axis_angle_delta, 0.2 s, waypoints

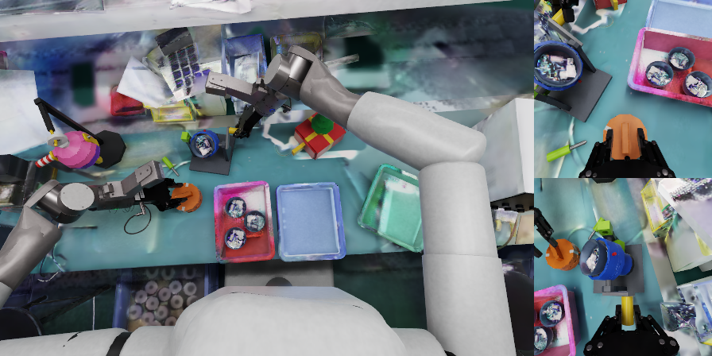R 479 113 118, -8 52 -85, 97 -14 -18, 18. L 310 273 85, 22 -61 -76, -94 -35 0, 36. Camera 138 3 855, 27 4 -96, 1 -100 -4

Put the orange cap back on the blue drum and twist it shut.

right position: 0.0 0.0 0.0; rotation: 0.37 0.93 -0.08 0.1; gripper: 0.0
left position: -0.1 0.1 -0.7; rotation: -0.13 -0.89 0.44 0.2; gripper: 3.6
